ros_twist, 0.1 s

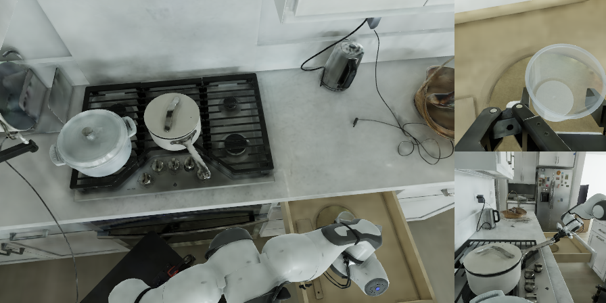R 696 -318 -107, 61 36 -71, 51 -86 0, 62. Camera 195 -135 1050, 35 29 -89, 64 -77 0

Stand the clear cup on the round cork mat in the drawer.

twist: {linear: {x: 0.004, y: 0.007, z: -0.002}, angular: {x: 0.00, y: 0.00, z: 0.00}}
gripper: {position: 0.062}
